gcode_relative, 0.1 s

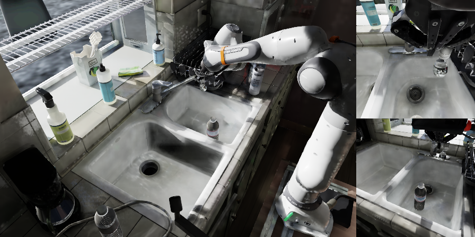R 596 -230 162, 44 0 -90, -2 -100 -1, 0. Camera 109 718 907, 39 -62 -68, -85 -53 -2

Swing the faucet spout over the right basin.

G91 G1 X0.6 Y-1.5 Z0.1 A0.1 B-0.2 C0.2 S0.6
